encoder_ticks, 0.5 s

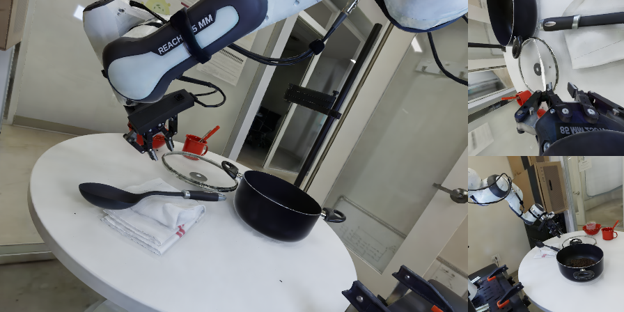R joints 30 70 -9 -61 -35 115 35, 713 170 100, 14 -63 -76, -13 75 -65, 44. Camera 133 454 315, 72 -65 -24, -55 -75 38
2387,2840,1951,1356,1651,3355,2450,44

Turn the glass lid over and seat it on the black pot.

2385,2858,1952,1390,1674,3324,2435,45
